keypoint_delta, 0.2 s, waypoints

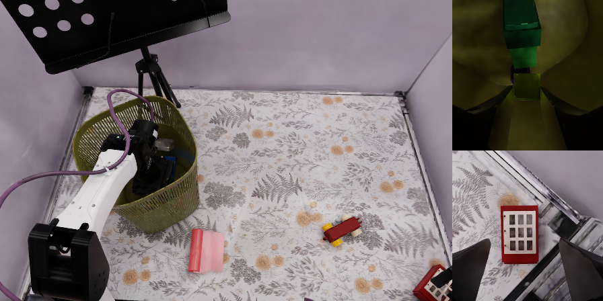R 535 769 60, 56 67 48, 64 0 -76, 87. L -194 786 293, 11 99 9, 98 -9 -20, 31. Camera 873, -1 87 48, 100 1 0

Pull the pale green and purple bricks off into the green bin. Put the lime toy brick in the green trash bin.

R500500500497500503503500497 L501508496526497480481506485
